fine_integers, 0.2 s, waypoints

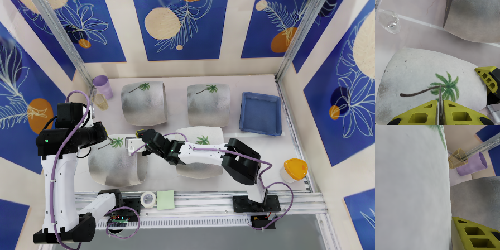R 262 206 182, 55 72 -43, 70 -11 71, 20. L 210 305 320, 53 -2 -85, 24 -96 17, 3. Camera -153 -22 988, 50 1 -86, -2 -100 -2
26239,20603,18168,-16287,-20885,-16761,1966,20970,30467,32019,28955,4240,8197,325

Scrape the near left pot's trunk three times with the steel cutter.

26207,20509,18062,-16306,-20892,-16718,1356,20813,30548,31125,29226,4253,7737,0
